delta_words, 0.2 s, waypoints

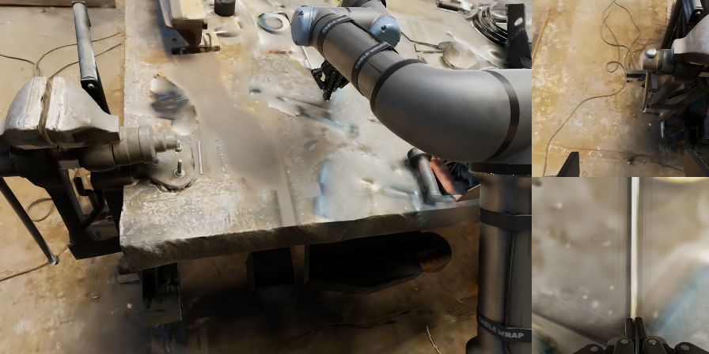R 277 691 810, 0 100 -4, 97 0 23, 5. L -454 337 169, -16 88 45, 95 0 33, 88. Camera 712, 12 80 58, 99 -15 0

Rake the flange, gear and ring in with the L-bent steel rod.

R right 9 up 1 near 24 tipaway 0 close 5
